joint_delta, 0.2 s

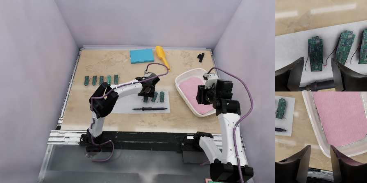R joints -6 49 54 -52 -12 -11, 229 -296 212, 68 13 -72, 19 -98 0, 39. L joints -47 114 82 -34 -16 -38, 316 4 48, 44 -8 -89, -11 -99 4, 54. Camera -163 24 977, 47 4 -88, 5 -100 -2

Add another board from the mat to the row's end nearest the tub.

R500500500500500500501 L500519499502501504499
